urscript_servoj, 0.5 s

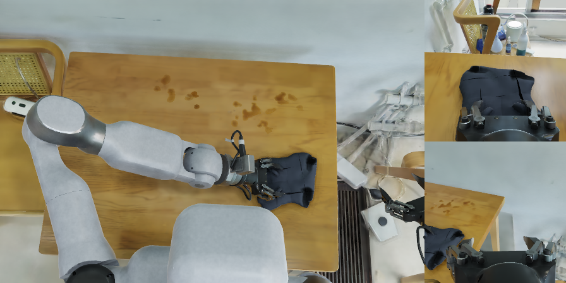R joints -132 53 109 123 51 -33 -52, 296 -442 181, 75 32 -58, 38 -92 -1, 88. L joints 148 68 -90 -115 -85 14 -9, 318 -192 22, 6 -74 -67, -100 -8 0, 64. Camera -22 -18 1414, 30 2 -95, 5 -100 0
servoj([-2.3058, 0.9239, 1.9100, 2.1419, 0.8852, -0.5774, -0.9097]) # right
rq_move(0) # right
servoj([2.5868, 1.1837, -1.5683, -2.0027, -1.4831, 0.2384, -0.1532]) # left
rq_move(70) # left

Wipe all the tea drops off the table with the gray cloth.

servoj([2.5723, 1.1813, -1.5704, -1.8295, -1.4519, 0.2362, 0.0370]) # left
rq_move(89) # left
